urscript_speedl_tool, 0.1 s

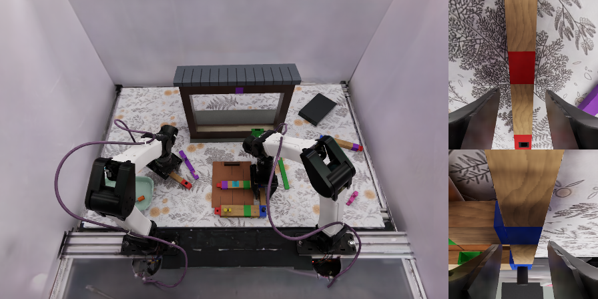R 125 928 356, -1 97 -26, 100 0 -2, 45. L -234 922 447, -21 97 15, 58 -1 82, 46. Camera 949, -2 86 51, 100 2 0

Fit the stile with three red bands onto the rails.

speedl(in_tool([0.000, 0.000, 0.000, 0.00, 0.00, 0.00]), a=5) # right
rq_move(129) # right
speedl(in_tool([0.000, 0.000, 0.000, 0.00, 0.00, 0.00]), a=5) # left
rq_move(248) # left
